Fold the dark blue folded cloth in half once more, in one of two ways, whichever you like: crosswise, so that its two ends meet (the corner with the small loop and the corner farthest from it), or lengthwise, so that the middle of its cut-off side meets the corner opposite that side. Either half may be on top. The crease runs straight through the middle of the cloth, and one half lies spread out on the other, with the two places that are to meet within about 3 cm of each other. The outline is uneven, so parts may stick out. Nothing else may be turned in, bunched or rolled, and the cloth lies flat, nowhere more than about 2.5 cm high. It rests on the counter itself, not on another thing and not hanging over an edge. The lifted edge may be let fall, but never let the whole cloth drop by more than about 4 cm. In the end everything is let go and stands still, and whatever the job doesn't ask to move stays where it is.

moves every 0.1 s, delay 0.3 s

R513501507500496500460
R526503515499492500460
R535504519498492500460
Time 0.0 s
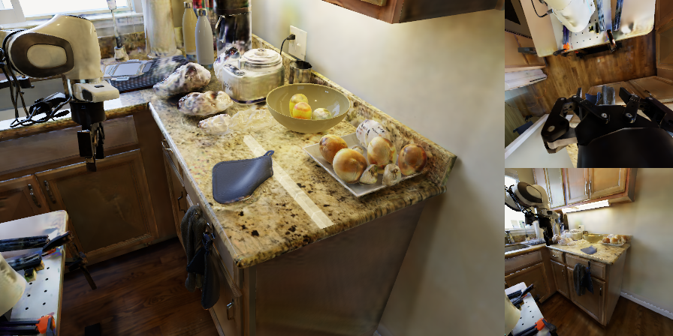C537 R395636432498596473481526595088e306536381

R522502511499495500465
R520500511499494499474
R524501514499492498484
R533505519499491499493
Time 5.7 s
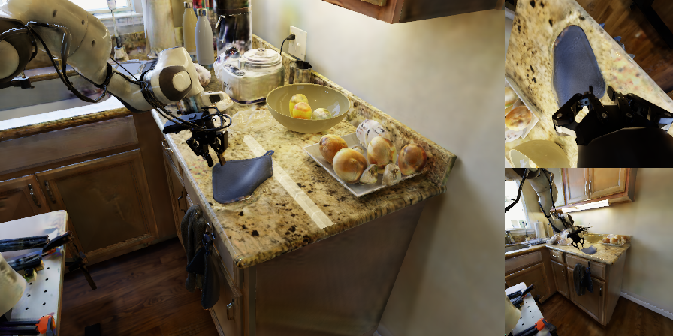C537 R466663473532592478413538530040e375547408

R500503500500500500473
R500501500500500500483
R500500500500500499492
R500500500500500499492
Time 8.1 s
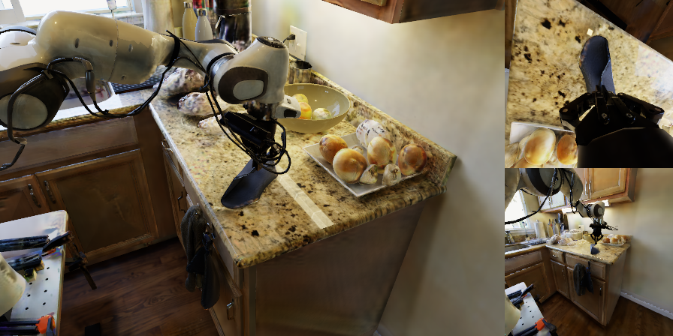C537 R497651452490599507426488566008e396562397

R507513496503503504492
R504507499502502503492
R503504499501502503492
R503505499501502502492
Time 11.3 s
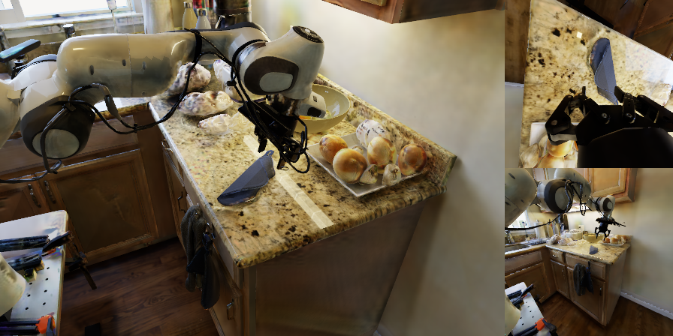C537 R504640447481597512434478572070e404575398

hold
hold
hold
hold
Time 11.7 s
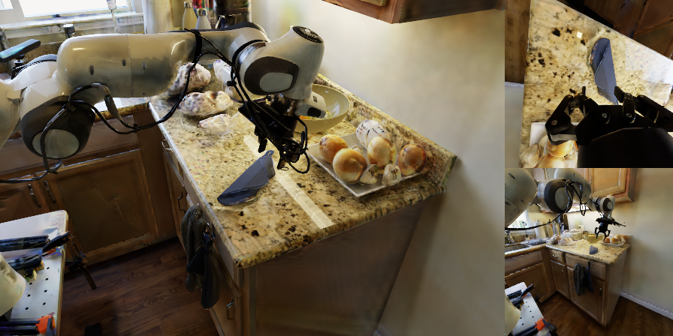C537 R504640447481597512434478572070e404575398

hold
hold
hold
hold
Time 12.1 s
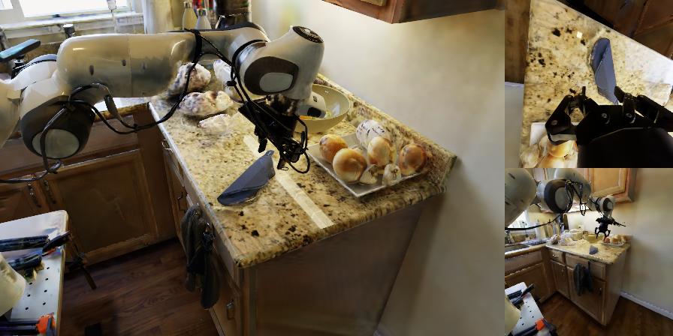C537 R504640447481597512434478572070e404575398

done
